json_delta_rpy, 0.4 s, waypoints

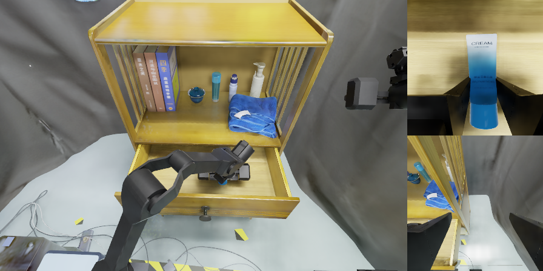R 348 -299 448, 77 1 -64, 1 -100 0, 86. L 384 18 55, 49 2 -87, 3 -100 -1, 29. Camera -45 71 719, 69 3 -72, 4 -100 0

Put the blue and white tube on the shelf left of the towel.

{"right": {"position": {"x": -0.1, "y": 0.0, "z": 0.2}}, "left": {"position": {"x": -33.6, "y": 0.7, "z": 47.4}, "grip": 0.00}}
